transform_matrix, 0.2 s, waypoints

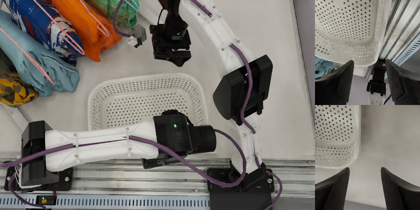R 345 -105 160, -15 19 -97, 98 16 -13, 55. L 83 -19 155, 17 12 -98, -97 -18 -19, 56. Camera -28 -48 869, 30 -1 -95, 1 -100 1
right matrix: -0.127 0.980 -0.155 0.345 0.969 0.156 0.193 -0.105 0.213 -0.125 -0.969 0.160; gripper: 0.055
left matrix: 0.199 -0.965 0.169 0.083 -0.977 -0.181 0.117 -0.019 -0.083 -0.189 -0.979 0.155; gripper: 0.056

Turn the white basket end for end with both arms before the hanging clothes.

right matrix: -0.150 0.980 -0.130 0.362 0.964 0.174 0.201 -0.107 0.220 -0.095 -0.971 0.163; gripper: 0.056
left matrix: 0.196 -0.969 0.152 0.073 -0.973 -0.173 0.151 -0.014 -0.120 -0.177 -0.977 0.167
